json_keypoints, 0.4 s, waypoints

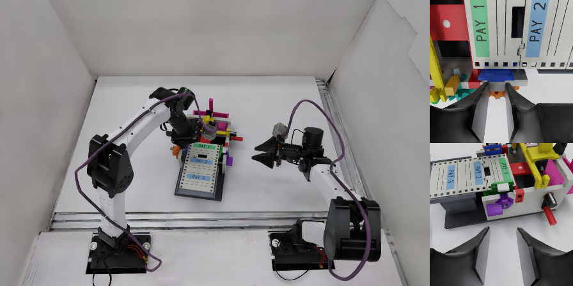R 275 -164 161, 31 93 -18, 95 -32 -1, 32. L 334 86 135, -4 -33 -94, -99 15 -1, 22. Camera -170 -14 946, 53 -1 -85, -1 -100 0
{"right": {"points": [237.8, -276.4, 182.2, 250.3, -156.0, 161.4, 299.9, -172.6, 160.9]}, "left": {"points": [338.0, 125.7, 248.5, 313.0, 89.5, 134.9, 354.4, 83.3, 135.5]}}

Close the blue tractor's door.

{"right": {"points": [238.0, -276.4, 182.2, 250.2, -155.9, 161.4, 300.2, -172.6, 160.8]}, "left": {"points": [338.2, 104.9, 234.5, 312.8, 67.3, 121.7, 351.4, 61.4, 121.7]}}
